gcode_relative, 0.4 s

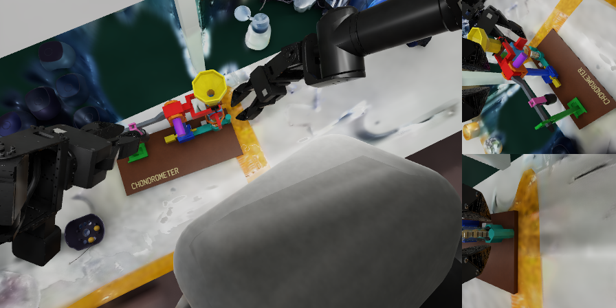R 407 -77 77, 0 57 -82, -100 0 0, 31. L 340 156 363, 38 -32 -87, 64 77 0, 21. Camera 145 34 873, 19 -7 -98, -34 -94 0

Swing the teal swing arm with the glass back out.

T1 G91 G1 X-0.9 Y11.5 Z-17.1 A0.0 B0.0 C0.0 S31.9
T2 G91 G1 X0.0 Y0.0 Z0.0 A0.0 B0.0 C0.0 S20.8
